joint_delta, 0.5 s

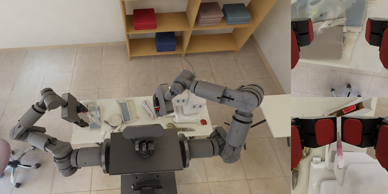R joints 53 87 133 89 -33 52 -48, 340 -99 229, 22 16 -96, 97 11 23, 2. L joints -141 -29 133 -123 -84 104 28, 340 467 112, 2 -10 -99, -99 -10 -1, 106. Camera -104 -7 1280, 46 -2 -89, -7 -100 -2

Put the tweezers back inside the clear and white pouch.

R507743506357444518580498 L500500500500500500500499
